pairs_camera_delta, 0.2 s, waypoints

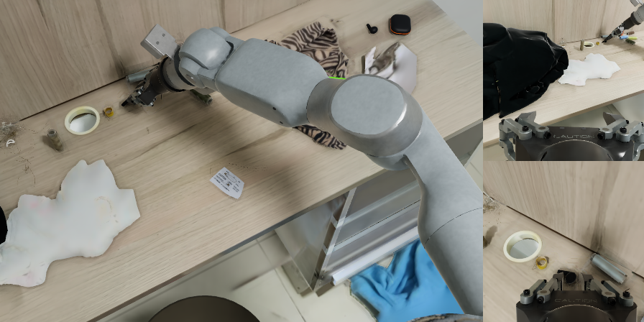R -227 -137 1184, -58 12 81, 47 -76 45, 27. L -398 368 680, -6 -40 91, 100 -9 3, 101. Camera 977, 0 -50 -87

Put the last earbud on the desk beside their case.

R: position x=+0 y=+3 z=+4 rotation rx=-0.1 ry=+0.2 rz=-0.2 grip=+1
